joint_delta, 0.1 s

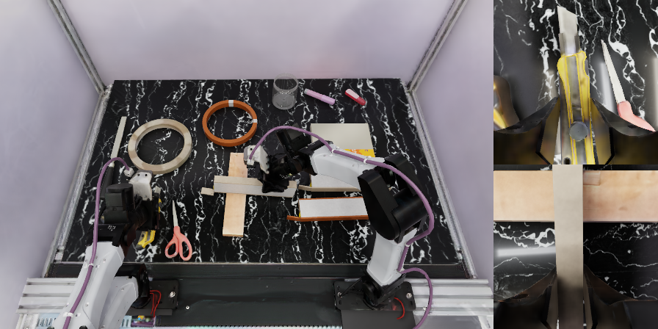R joints 32 106 66 -23 -36 -46, 299 -25 54, 1 70 -72, 100 -4 -1, 22. L joints 1 41 19 -26 6 4, 208 296 55, 67 -8 -73, -10 -100 2, 35. Camera -174 7 949, 52 2 -85, 1 -100 -2

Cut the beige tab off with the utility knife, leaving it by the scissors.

R500500500500500500478 L496520457572485507465
